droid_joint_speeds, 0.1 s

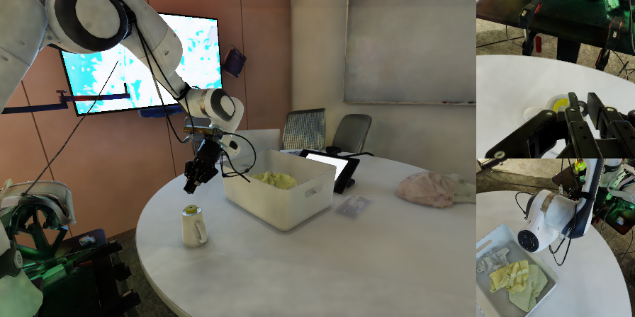R joints 8 37 9 -93 -7 82 -1, 446 103 174, -71 -27 -65, -34 94 -1, 18. Camera 225 -549 473, 50 81 -30, 84 -54 -6

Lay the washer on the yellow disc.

[0.00, 0.05, 0.01, -0.01, -0.01, 0.07, 0.02, 1.00]
